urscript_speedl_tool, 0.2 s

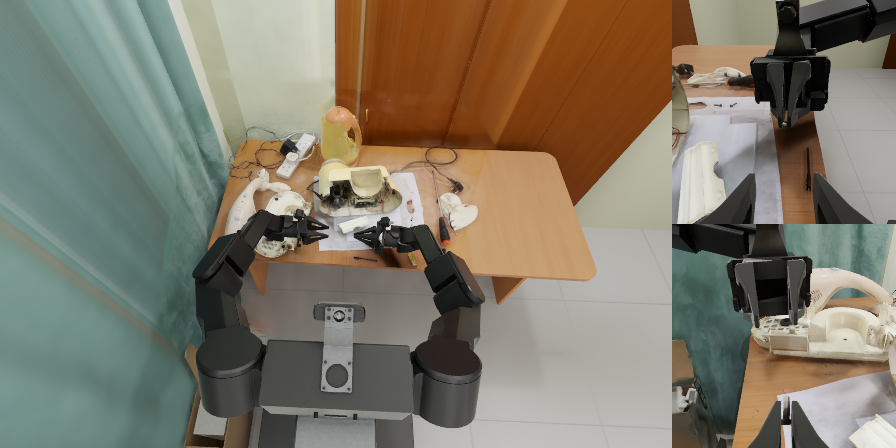R 69 1085 653, -99 5 13, 13 5 99, 5. L -39 1067 658, 99 10 -3, -3 -1 -100, 31. Camera 1194, 0 84 54, 100 0 0

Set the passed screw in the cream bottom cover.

speedl(in_tool([0.023, -0.022, 0.062, 0.33, 0.12, -0.13]), a=5) # right
rq_move(253) # right
speedl(in_tool([0.008, 0.007, 0.060, -0.05, 0.23, 0.01]), a=5) # left
rq_move(174) # left
